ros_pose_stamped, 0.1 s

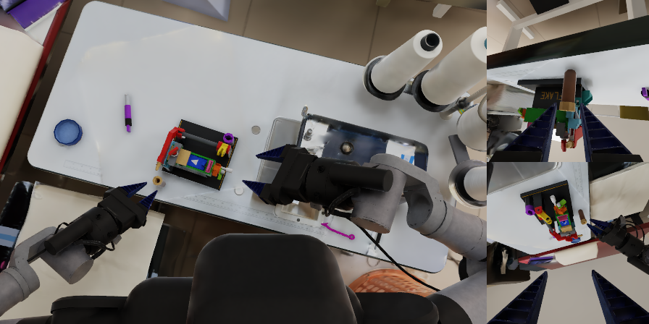R 289 -23 285, 22 68 -70, -87 45 17, 63. L 273 245 69, 54 -48 -69, 60 79 -8, 35. Camera 145 -1 1159, 18 0 -98, 0 -100 0
right_pose: {position: {x: 0.2893, y: -0.0235, z: 0.2847}, orientation: {x: -0.450, y: 0.804, z: 0.265, w: 0.283}}
right_gripper: {position: 0.0626}
left_pose: {position: {x: 0.2730, y: 0.2446, z: 0.0689}, orientation: {x: 0.280, y: 0.876, z: -0.159, w: 0.359}}
left_gripper: {position: 0.0347}

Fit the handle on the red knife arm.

right_pose: {position: {x: 0.2893, y: -0.0235, z: 0.2846}, orientation: {x: -0.450, y: 0.804, z: 0.266, w: 0.283}}
right_gripper: {position: 0.0634}
left_pose: {position: {x: 0.2751, y: 0.2430, z: 0.0653}, orientation: {x: 0.311, y: 0.876, z: -0.136, w: 0.344}}
left_gripper: {position: 0.0360}
